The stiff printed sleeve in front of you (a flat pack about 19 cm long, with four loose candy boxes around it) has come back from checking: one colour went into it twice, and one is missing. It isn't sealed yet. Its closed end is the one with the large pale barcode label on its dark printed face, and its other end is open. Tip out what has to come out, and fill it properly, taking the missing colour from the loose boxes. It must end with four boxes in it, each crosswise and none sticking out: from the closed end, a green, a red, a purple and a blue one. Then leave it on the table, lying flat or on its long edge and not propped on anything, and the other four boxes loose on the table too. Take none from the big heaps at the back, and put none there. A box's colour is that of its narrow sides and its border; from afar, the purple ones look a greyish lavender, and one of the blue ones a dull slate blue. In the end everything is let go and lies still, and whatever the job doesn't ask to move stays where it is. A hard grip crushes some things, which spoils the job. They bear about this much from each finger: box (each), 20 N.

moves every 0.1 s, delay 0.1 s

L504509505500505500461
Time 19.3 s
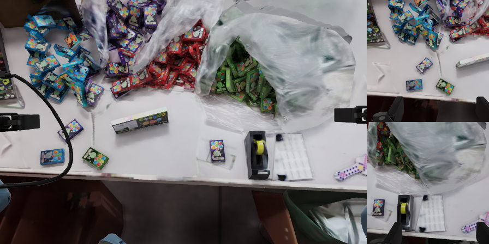C564 R593647332498589546600501502088 L412644326498588547600501501087

L507518511500510500461
L514533521499519500461
L517541526499524500476
L522551531498529501493
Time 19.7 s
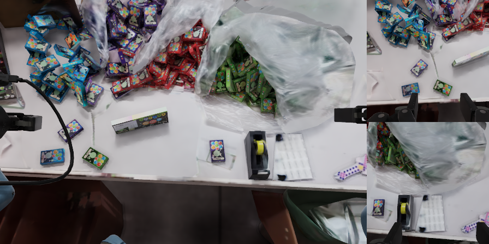C564 R593647332498589546600501502088 L415652331505588546599502486052

L522553532499530501500
L523555533499530501500
L523554533499530500500
L524555533498531500500
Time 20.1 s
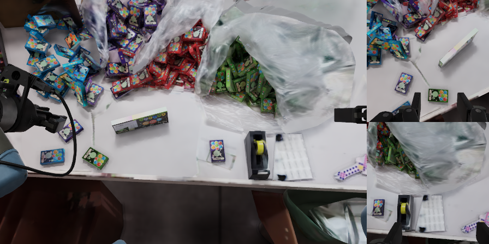C564 R593647332498589546600501502088 L423671342520589540587502451048

L523555533498531500500
L523555533499531500500
L522554533499531501500
L522552532499530501500
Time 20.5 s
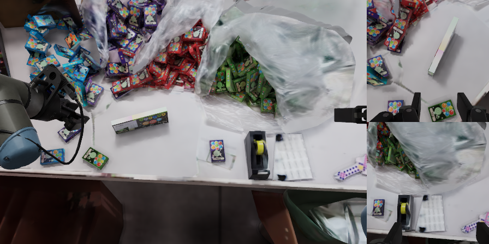C564 R593647332498589546600501502088 L431691354534590528562501422048

L520549530499528501500
L516539524499522500500
L512530519499517500500
L506515510500509500500
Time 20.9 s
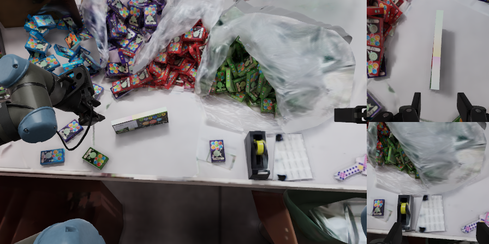C564 R593647332498589546600501502088 L438707364540591514534500406048

L502507504500504500500
hold
hold
hold
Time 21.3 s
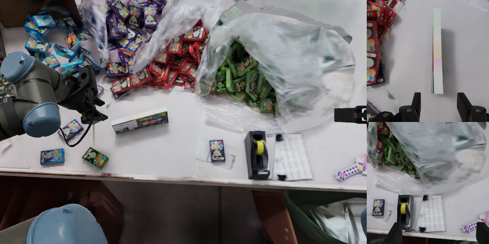C564 R593647332498589546600501502088 L439710366541591512528500404048

L504511500
L507523500
L514541501
L517550501
L518549502
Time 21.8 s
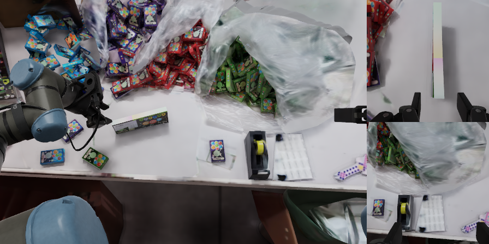C564 R593647332498589546600501502088 L442719366541591512528500404048

L515541502
L513532503
L513530503
L509518502500500500460
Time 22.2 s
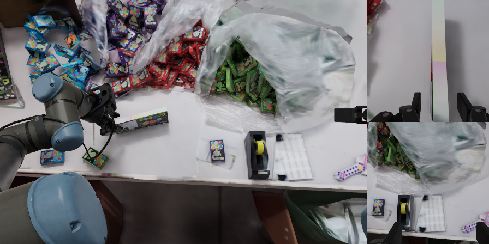C564 R593647332498589546600501502088 L447734367541591512528500404048

L505509501500500500460
L501501500500500500460
L501501500500500500468
L501501500500500500477
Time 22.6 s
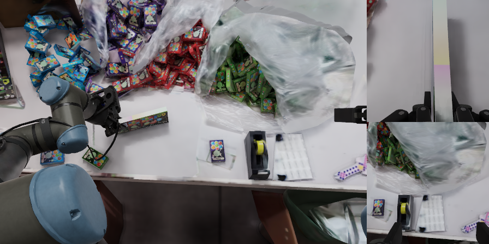C564 R593647332498589546600501502088 L449737367541591512528500404023

L501501500500500500477
L500501500500500500477
hold
L501489499502501505490
L503477499504501509490
L506476499513502513490
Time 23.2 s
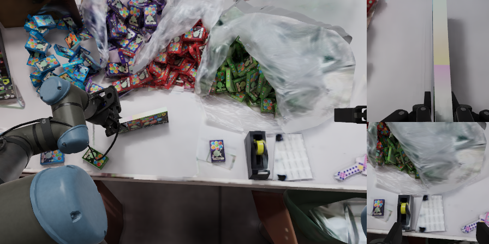C564 R593647332498589546600501502088 L449735367538592513528502404023

L508485500521503514490
L510492499526504515490
L510492499525504515490
L510492497525504514490
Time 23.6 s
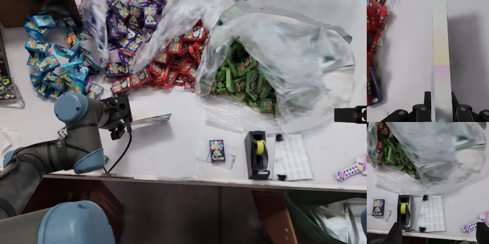C564 R593647332498589546600501502088 L452730367523591535522530407023

L510492496525505514490
R491508503499495499500 L511493496525505514490
R482515506498490497500 L512494496525505514490
R466529511496481495500 L512496496525506514490
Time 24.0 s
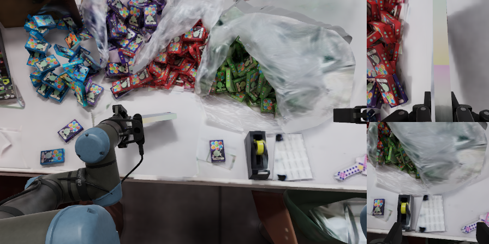C564 R592648332498589545600500505088 L456727366510578561508561421023

R457536514495476494500 L512496496524507514490
R450543516493472493500 L512498496522507514490
R449543516493471493500 L513498496521507514490
R449544516493470492500 L514499497521508514490
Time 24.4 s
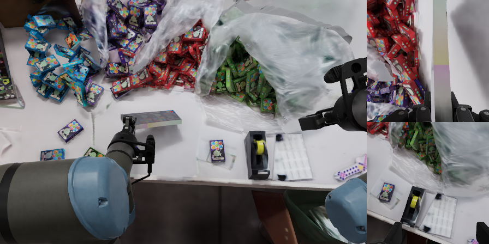C564 R577661337492592537594494535088 L460726364505558581490581443023

R449544516494470493500 L514499498520508515490
R449544517494471493500 L514500497520509515490
R449544517494471493500 L514500497520509515490
R449543517493471492500 L512498495518509515490
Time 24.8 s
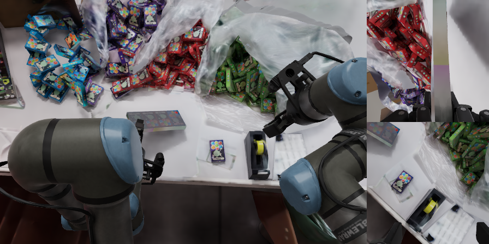C564 R559677343489596526574490567088 L465726363505536593470589467023

R448542517494471492500 L510495495516508516490
R450541516494472493500 L498490494508505515490
R451541515494472493500 L489487495501502513490
R460533513495477495500 L479489494497500508490
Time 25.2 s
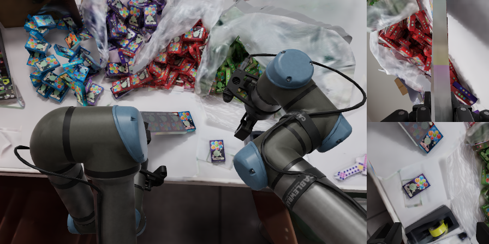C564 R540692349491599514544491589088 L467724361508522597451586485023

R468526511496482496500 L478494494499500504490
R484513506498491498500 L484499496
R492505503499496499500 L493500498
hold
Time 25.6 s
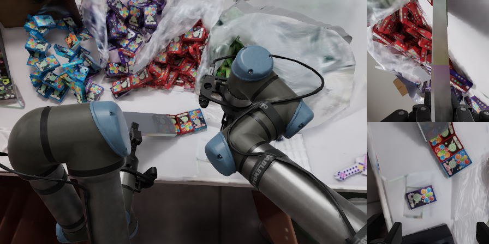C564 R531701353493599508525494597088 L461722359507524597446583484023

hold
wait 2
L495509498499498491490
L489519496498496481490
L487526496497495475490
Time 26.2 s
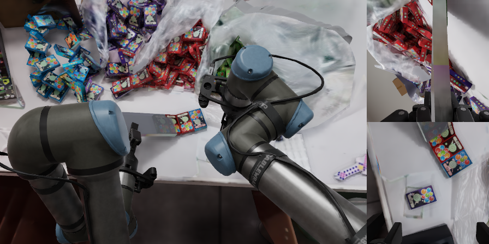C564 R530700353493599508525494597088 L460723359507524597451586483023

L489525497497495476490
R501510498499497499500 L493517498499497484490
R501521496499495499500 L495511499500499490490
R502532494498492498500 L496500499504500487490
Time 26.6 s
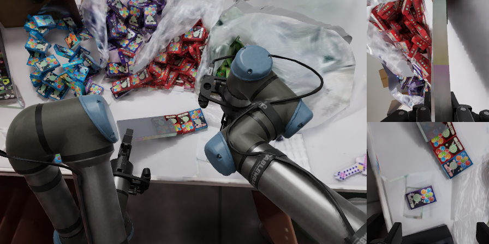C564 R530702353493599508523494597088 L456731358509525596476595478023

R503535494498492498500 L495495499507500479490
R503537494498491497500 L493486497509499474490
R503537494498491497500 L493481496509498474490
R503537494498491497500 L485475492507497479490
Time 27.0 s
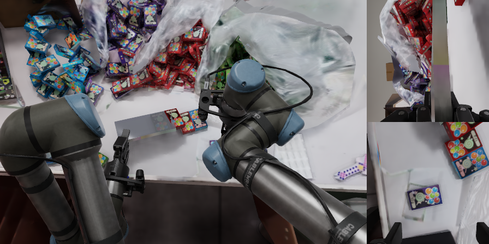C564 R531714351495600505513496599088 L454728357513514598500599486023

R503537494498491498500 L477474489505497483490
R503537494498491498500 L466479497503498491490
R503537494498491498500 L463483508502498495490
R503534494498492497500 L469490509
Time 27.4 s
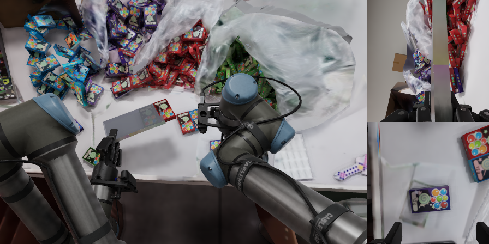C564 R532727349498600502501498600088 L445720355512506599520598492023

R503532494498493497500 L479493501
R502519496499496498500 L491498497
R502509498 L497499498
hold
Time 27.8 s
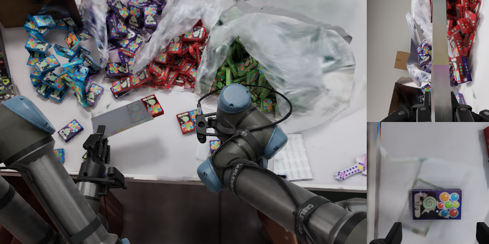C564 R532737347500600500494500600088 L438718356511505599521598493023

hold
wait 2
R503509500
R504518500
R505527500
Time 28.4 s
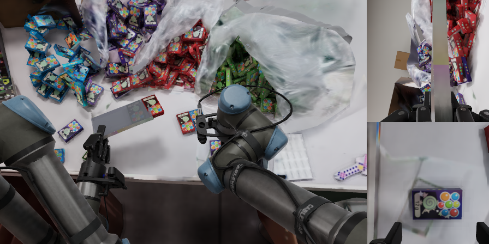C564 R533738347500600501494499600088 L438718356511505599521598493023

R504528500
R503526500
R501524500
R501515500499500500488
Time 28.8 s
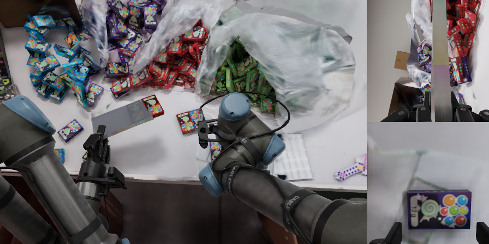C564 R534747347500600501494499600088 L438718356511505599521598493023

R501508500499500500488
R500502500499500500488
hold
hold
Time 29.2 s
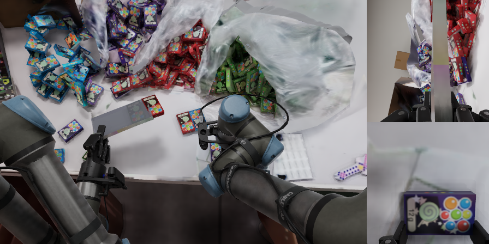C564 R534750347500600500494500600076 L438718356511505599521598493023

hold
hold
R500500500500500500512
R500500500500500500512
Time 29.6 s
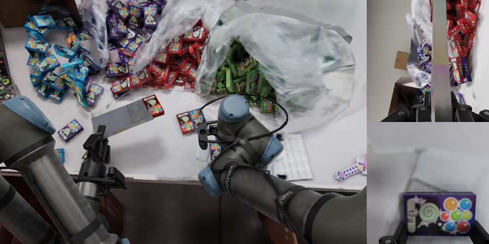C564 R534750347500600500494500600076 L438718356511505599521598493023

R500500500500500500512
hold
hold
hold
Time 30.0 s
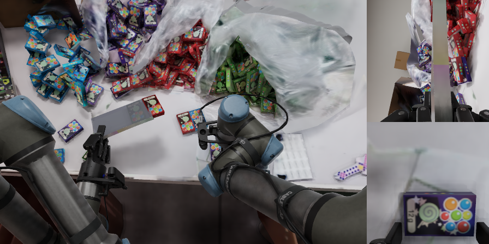C564 R534750347500600500494500600087 L438718356511505599521598493023

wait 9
R500500500500500500487
R500500500500500500487
R500500500500500500487
hold
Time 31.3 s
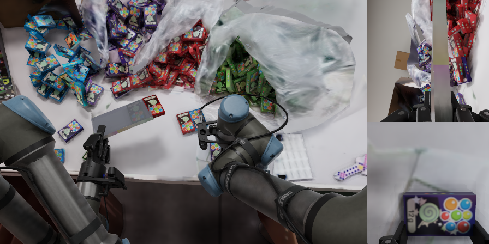C564 R534750347500600500494500600075 L438718356511505599521598493023

hold
hold
R500500500500500500513
R500500500500500500513
R500500500500500500513
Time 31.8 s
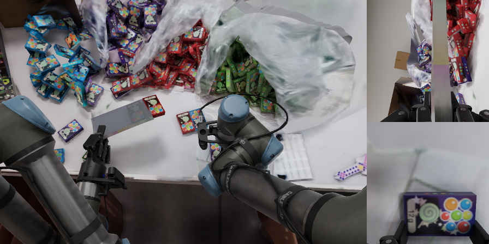C564 R534750347500600500494500600080 L438718356511505599521598493023

hold
hold
hold
hold
hold
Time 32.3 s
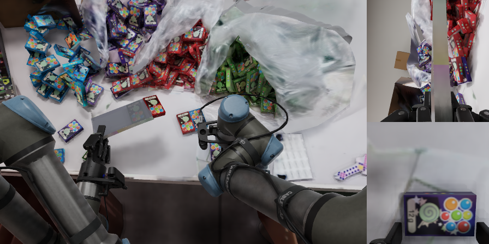C564 R534750347500600500494500600087 L438718356511505599521598493023

hold
hold
hold
hold
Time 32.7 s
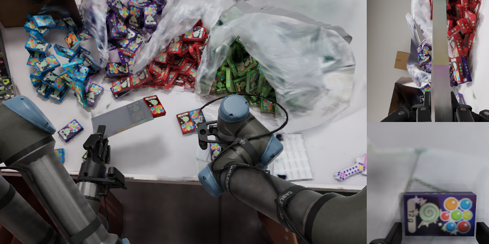C564 R534750347500600500494500600087 L438718356511505599521598493023

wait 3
R500500500500500500486
R500500500500500500486
R500500500500500500486
hold
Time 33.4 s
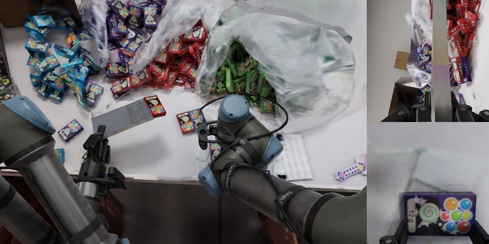C564 R534750347500600500494500600074 L438718356511505599521598493023

R500499500
hold
L500498500505499484490
L500496500511499469490
L500486500516501455490
L500478499518503453490
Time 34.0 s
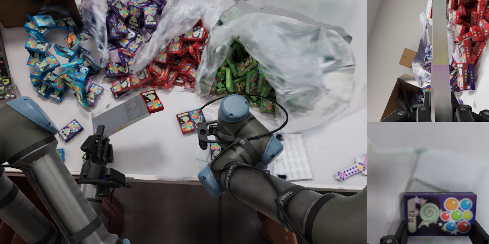C564 R534750347500600499494501600074 L438717356510494599543590501023

L500466498517506451490
L500460496517508451490
L500455495514510451490
L500455494513512451490
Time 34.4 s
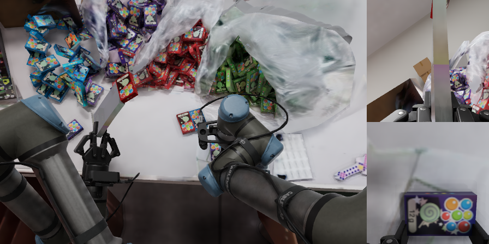C564 R534750347500600500494500600074 L438705355506469595588547510023

L500461495509512457490
L500467495506511461490
L500478497503508470490
L500484497502506474490
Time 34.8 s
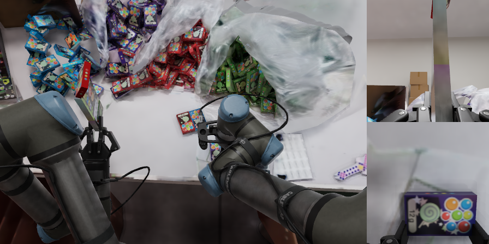C564 R534750347500600500494500600074 L438692353499458591600495499023

L499493499501503486490
L500496499500502494490
hold
hold
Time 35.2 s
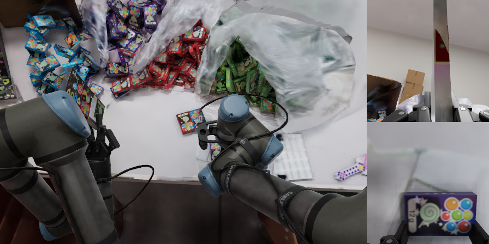C564 R534750347500600500494500600074 L438689353495458590597477495023

hold
hold
hold
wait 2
R500500500500500500514 L500505501499498507490
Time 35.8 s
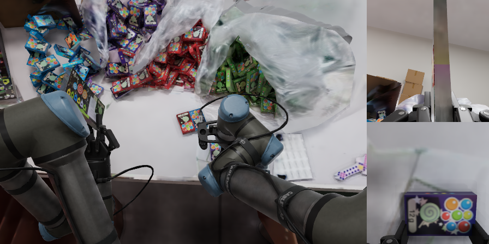C564 R534750347500600500494500600074 L438689353495458590597478494023

R500500500500500500514 L500510501498496514490
R500500500500500500514 L500521503496493526490
L500527504495491533490
R499500500 L500532505493490541490
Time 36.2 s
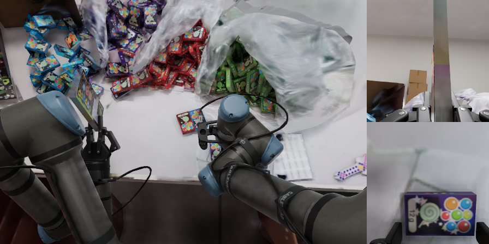C564 R534750347500600500494500600087 L438693353499460591600498501023

R498500500 L500532505492490543490
R496500500 L500531504490492544490
R496500500 L501530503489494544490
R497501500 L500528502487495544490
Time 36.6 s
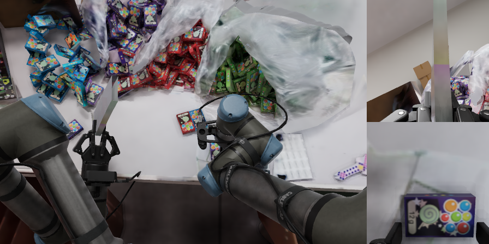C564 R533750347500600500494500600087 L438704355507471595586551509023

L500527502486496544490
L500525502485496542490
L500523502486497540490
L500518502489497531490
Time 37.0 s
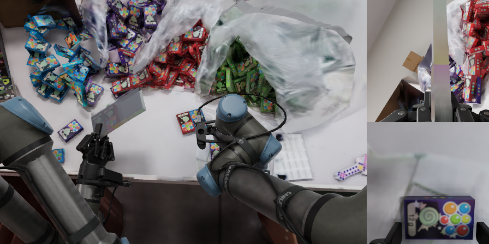C564 R533750347500600500494500600087 L438714356512493599546589500023

L500514501492498524490
L500507500496499512490
L500503500498500505490
hold
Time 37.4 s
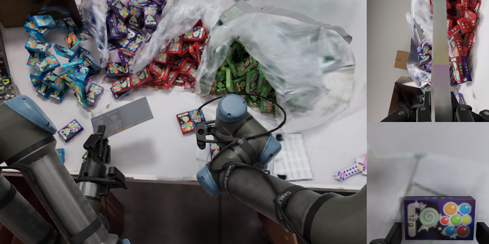C564 R533750347500600500494500600087 L438718356510505599521598493023

hold
hold
hold
R500500500500500500485
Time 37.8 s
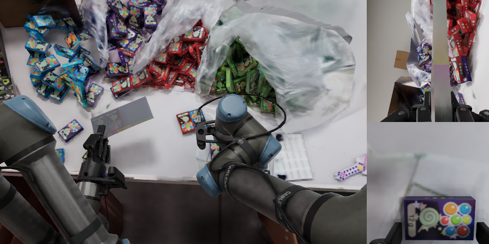C564 R533750347500600500494500600087 L438718356510505599521598492023

R500500500500500500485
R500500500500500500485
hold
hold
